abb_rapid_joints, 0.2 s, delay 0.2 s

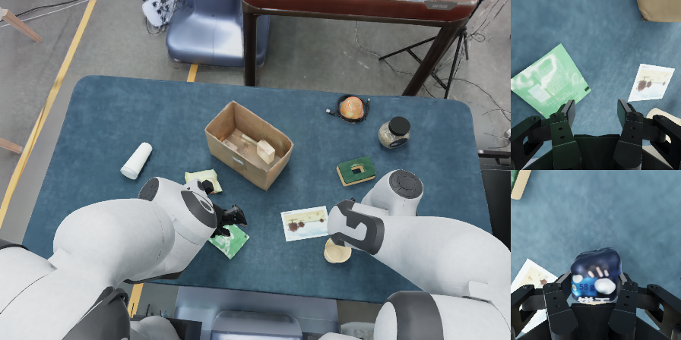R joints -15 -4 8 -162 2 158 -14, 362 -294 79, 0 1 -100, -63 -77 0, 47. L joints -26 -4 1 -163 -79 152 -21, 320 63 86, 4 -52 -85, 42 -76 49, 50. Camera 66 -10 1087, 40 3 -92, 10 -100 1
T_ROB_R: MoveAbsJ [-15.3,-3.6,8.3,-162.3,2.2,158.5,-14.4], vmax, fine, tool0;
T_ROB_R: g_MoveTo 47.2;
T_ROB_L: MoveAbsJ [-25.5,-4.2,1.4,-162.5,-79.2,152.2,-20.8], vmax, fine, tool0;
T_ROB_L: g_MoveTo 49.8;

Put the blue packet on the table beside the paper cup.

T_ROB_R: MoveAbsJ [-15.7,2.3,8.2,-161.8,-0.7,164.1,-12.3], vmax, fine, tool0;
T_ROB_R: g_MoveTo 7.9;
T_ROB_L: MoveAbsJ [-25.2,-3.4,1.8,-162.2,-79.8,151.7,-19.2], vmax, fine, tool0;
T_ROB_L: g_MoveTo 50.0;
